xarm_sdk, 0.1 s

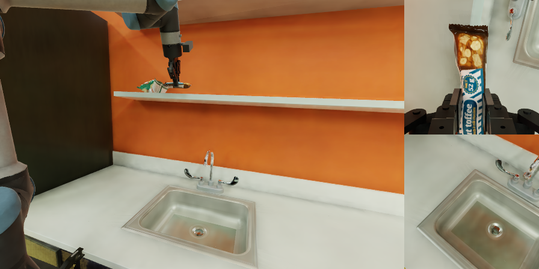R 567 -112 560, 47 8 -88, -86 -19 -47, 18. Camera -128 -468 456, 94 30 -17, 31 -95 5
arm.set_servo_cartesian([567.1, -111.9, 559.9, -151.8, -1.2, -78.3])
arm.set_gripper_position(177)

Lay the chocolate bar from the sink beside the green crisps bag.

arm.set_servo_cartesian([661.1, -69.8, 563.2, -153.1, 0.0, -87.1])
arm.set_gripper_position(0)
